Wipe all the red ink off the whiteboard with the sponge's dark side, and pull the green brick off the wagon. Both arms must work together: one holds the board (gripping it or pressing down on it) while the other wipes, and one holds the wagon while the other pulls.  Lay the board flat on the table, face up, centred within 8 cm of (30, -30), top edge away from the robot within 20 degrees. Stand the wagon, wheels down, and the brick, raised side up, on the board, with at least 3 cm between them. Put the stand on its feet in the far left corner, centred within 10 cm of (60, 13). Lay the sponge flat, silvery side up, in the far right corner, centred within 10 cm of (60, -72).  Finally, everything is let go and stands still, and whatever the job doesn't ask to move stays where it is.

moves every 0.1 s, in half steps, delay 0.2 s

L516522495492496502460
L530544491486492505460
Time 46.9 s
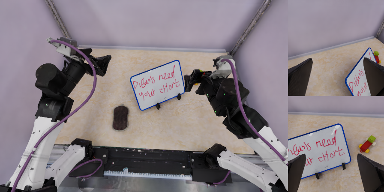C561 R555630345484518597598513514088 L459610358546485587587490452088

L555582481474486509460
L567608473467478516460
L563622473461468520460
L551628480459460524470
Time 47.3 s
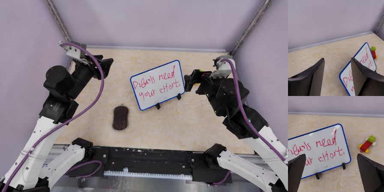C561 R555630345484518597598513514088 L470619354547495588587486452030

L542632488459454524491
L542638490459452522500
L547640484457454520500
L549632480459456518500
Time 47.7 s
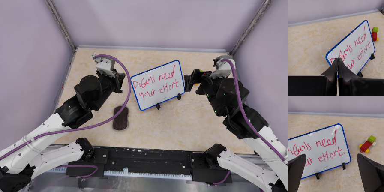C561 R555630345484518597598513514088 L483638349537519591593490464000

L551616476463458514500
L557598475464458508500
L565592473466460506500
L567598469464462506500
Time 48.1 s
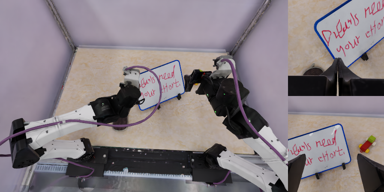C561 R555630345484518597598513514088 L494663344518545588598498480000

L553604482468466507500
L538608494470468507500
L507594522482476503500
L490580543490484498500
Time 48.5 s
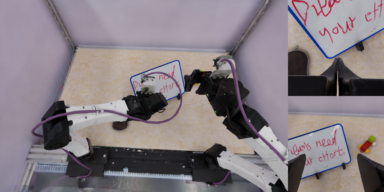C561 R555630345484518597598513514088 L504679342504559581600503493000

L477554561496490494500
L473544575500494492500
L483526573
L489512569502506496500
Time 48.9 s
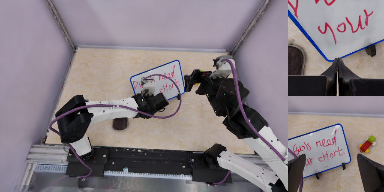C561 R555630345484518597598513514088 L501693348494565576600504504000

L493498564504508496500
L491496564504508498500
L487498565502508500500
L487500567502506502500
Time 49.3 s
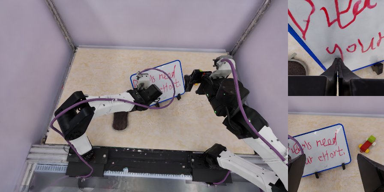C561 R555630345484518597598513514088 L498695357495565576600502505000

R506512510496492504500 L491502566500506502500
R515522517492486506500 L497496570502506500500
R519532523490478508500 L505488566504506498500
R511536522490472510500 L511480560506506496500
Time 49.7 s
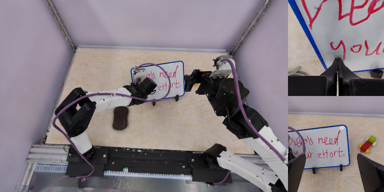C561 R557631347484519597598514514088 L493697366494566575600504505000

R497536516491464512500 L514480551506506496500
R491530516491460514500 L516480549504506498500
R495534528491454518500 L515482561504506496500
R502542538489446523500 L513482571504504496500
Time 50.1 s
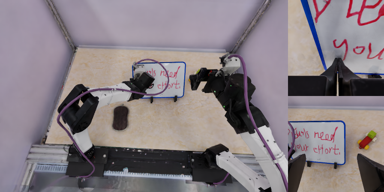C561 R563639350476526594596520519088 L493697372494566575600504504000

R508550542489440525500 L514484577504504496500
R504550540489434525500 L518484579506504498500
R500544534493428524500 L524484579506506498500
R501536532497428524500 L526482577506506498500
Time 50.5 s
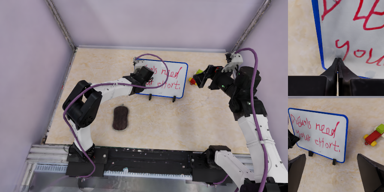C561 R570651359459535584589535529088 L493697381494566575600503504000

R508520534503430524500 L525482573504506498500
R516508539505434524500 L523484567504504498500
R518512535503434524500 L516486545
R521524529499436526500 L509490524
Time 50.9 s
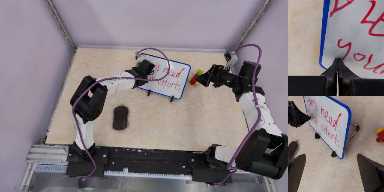C561 R574663367434536566573551545088 L496697392496565576600502504000

R515522513499446524500 L500486502
R506516498497456522500 L496482492
R499502484499466522500 L491476484
R499490488499470520500 L489472476
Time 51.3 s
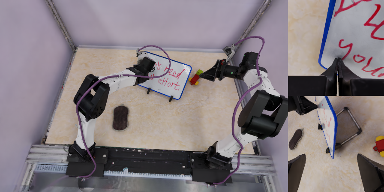C561 R579671375418533546556559558088 L497697394496565576600502504000

R504490492499474522500 L478452459
R506496494495478522500 L472426449504504498500
R499488484495486520500 L458390466506502496500
R493476478497492518500 L451366488508502496500
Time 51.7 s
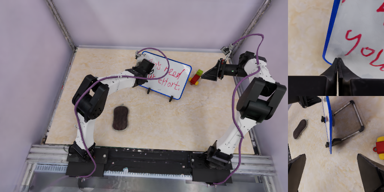C561 R581675377411531533545561565088 L493697389494567574600505504000

R491462478501498516500 L444356511506502496500
R494458490505502514500 L435356523
R496462496505504514500 L435358527
R498464500505504512500 L441364519502506502500
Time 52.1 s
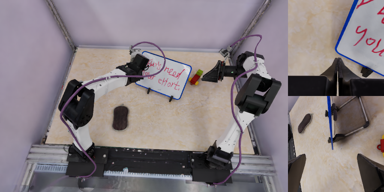C561 R581676375409529528541565564088 L486681389495565576600502504000

R498466498504504510500 L456390506500508502500
R500472500504502508500 L468410499498508502500
R498480500 L480438493498508502500
R498486500 L488454491500506500500
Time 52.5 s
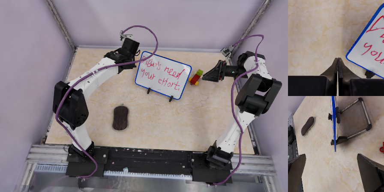C561 R580674375408525530539566564088 L479667393495565576600502505000

R498496498 L494466492502506500500
L496466494504506500500
L496464498506504498500
L496462498506504498500
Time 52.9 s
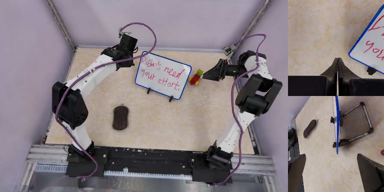C561 R580672375407523530538566565088 L478665392495567574600503504000

L496464500506502498500
L496466502506502498500
L498476502506500498500
L500492502
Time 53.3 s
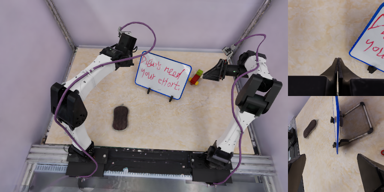C561 R580672375407523530538566565088 L477662392497566575600503502000

hold
L502508502
R500506500 L502508502
R500506500 L502508502
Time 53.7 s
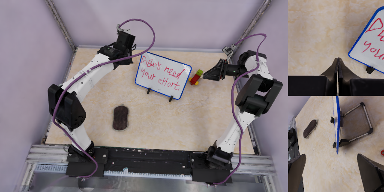C561 R580671375408523531538565566088 L477659392497565576600502502000

R500506500 L502508502
R500506500 L502508502
R500506500 L502508502
R500506500 L502508502
R500504500 L500508502
R482512511498498498493 L502508502498500500540
R465518524498496498493 L502508502498500500540
R442524537498494498485 L502508502498500500540
R424524550500492498490 L500506502498500500540
R414520550502490498484 L500506502500500500540
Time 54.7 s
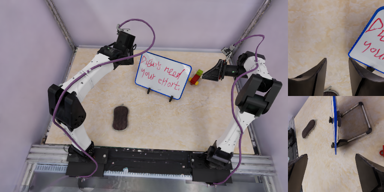C561 R579674376408523530538566565080 L477660392497565576600502502039

R416516550502492498491 L500502500500500500533
R424514546504494498487 L500500500500500500511
R426510539502496498493 L500500500500500500505
R438504535504498500493
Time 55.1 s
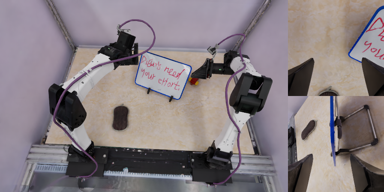C561 R565678381406524524534567566063 L477660392497565576600502502085

R447500530
R469494525506502500460
R485490521506504498460
R493486518506502498460
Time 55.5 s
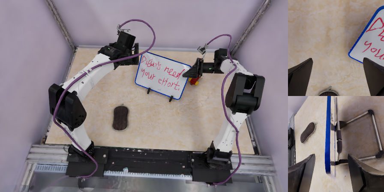C561 R555682384405524521532567567044 L477660392497565576600502502087

R495488512504502498482
R494490508504500500489
R494498508
R494498504
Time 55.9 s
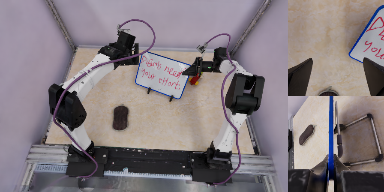C561 R555680386406524523533566568003 L477660392497565576600502502087

R494498502
R500478510 L508498500504508500500
R505458516 L516498499506516502500
R511434526 L528496499510532504500
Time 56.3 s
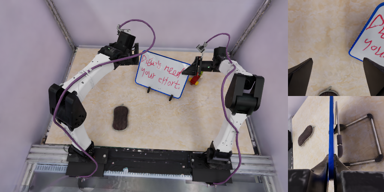C561 R555680386406524523534565568003 L477660392497565576600502502087

R513420529498500504498 L538488496516544505500
R523422513485508513498 L544474496522554505500
R532434493471516521498 L550458496526558503500
R539438478457524530498 L556444497530560501500
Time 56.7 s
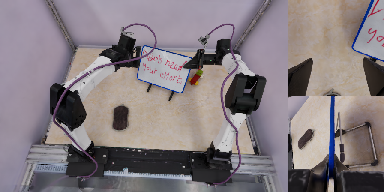C561 R556670391407526526537562569003 L479665392504565576599505491087

R549418474457532532498 L560444497532562501500
R555394473467536534498 L560450495530564503500
R553380474474536535498 L562456493530564503500
R555394467482540535498 L562454493530564503500
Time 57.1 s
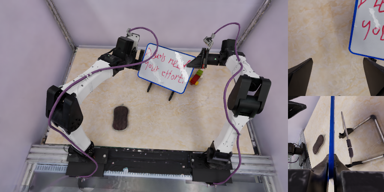C561 R561665388409524534538581545003 L485663392524558578593510464087

R558410463488542535498 L560454489530564503500
R562428457492546534498 L558450489530566501500
R568430457497548532498 L557450487530566501500
R568428459501550528498 L557454487530566501500
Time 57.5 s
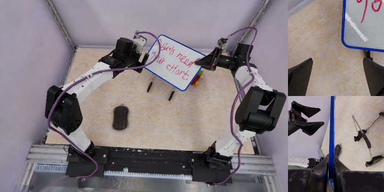C561 R568654380416516551532592524003 L493662392543553573579516441087

R570426459505552526498 L553458488530564503500
R570428457505554524498 L553462488528564503500
R570434455503554524498 L556466489528564503500
R572440455501556524498 L558468493526566503500
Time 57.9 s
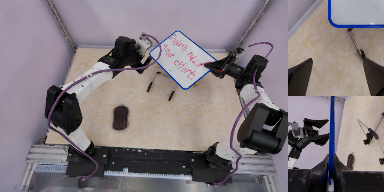C561 R576647371430508571523596513003 L500659391561547563560524424087

R572444457499556524498 L558468495528566503500
R574450457497556524498 L558470491526566503500
R576454456495558526498 L553476484524566503500
R576462456493556526498 L555490479522566505500
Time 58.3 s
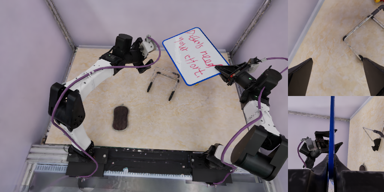C561 R583640363447503584515599506003 L506657392574543551540532414087

R574470459491554528498 L553504476520566505500
R565480469491546524498 L557526473518566507500
R557490479491538520498 L559542471518566507500
R544500494493526514498 L563562469518566507500
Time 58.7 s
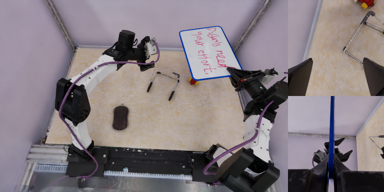C561 R591632354471499596504600502003 L515657392586541532512544411087

R534506502494518510498 L566576465518566505500
R528508507496512504498 L566580465516564503500
R524504507500510500498 L570580461516562503500
R522500507502508498498 L564560457514556499500
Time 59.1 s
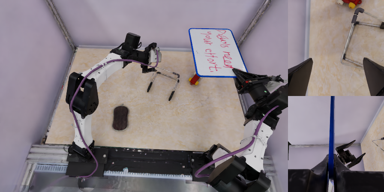C561 R594632353478502598497600498003 L521670394589544513488551415087

R522498507502508498498 L554540455510548498500
R520498505502508498498 L536514458506534496500
R514496505502506496498 L524494465502524496500
R506494504504502496498 L516486465498518494500
